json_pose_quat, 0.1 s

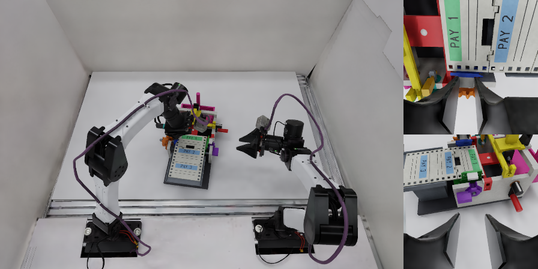R 275 -164 161, 31 93 -18, 95 -32 -1, 32. L 334 73 135, -2 -32 -95, -99 14 -3, 22. Camera -170 -14 946, 53 -1 -85, -1 -100 0
{"right": {"position": [0.275, -0.164, 0.161], "rotation": [0.378, -0.624, -0.445, -0.519], "gripper": 0.032}, "left": {"position": [0.334, 0.073, 0.135], "rotation": [0.114, 0.645, -0.747, 0.116], "gripper": 0.022}}

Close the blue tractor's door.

{"right": {"rotation": [0.379, -0.624, -0.445, -0.518], "gripper": 0.033}, "left": {"position": [0.332, 0.063, 0.120], "rotation": [0.131, 0.642, -0.747, 0.113], "gripper": 0.019}}
